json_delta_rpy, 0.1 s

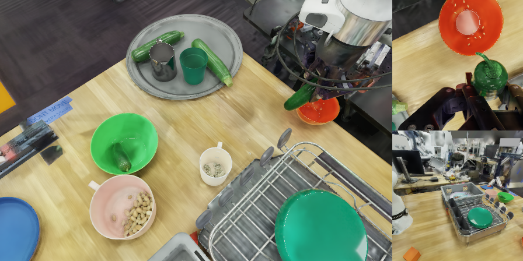R 338 79 144, 3 2 -100, 37 93 3, 32. Camera 746 182 626, -28 -35 -90, -78 62 0

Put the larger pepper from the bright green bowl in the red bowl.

{"arm": {"position": {"x": -7.0, "y": 3.1, "z": -1.6}, "rotation": {"roll": 0.0, "pitch": 0.1, "yaw": -0.3}, "grip": 0.00}}
